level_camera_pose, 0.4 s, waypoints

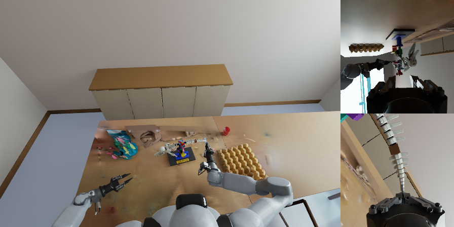R 263 1116 660, 0 13 99, 48 -87 12, 3. L -288 1076 390, 82 15 56, -56 -5 83, 32. Camera 1290, -2 75 66, 100 2 0
R566779415500513599548413512003 L428769348582515556444495583032

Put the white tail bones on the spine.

R566779415500513599548413512018 L428769348582515555445495584033
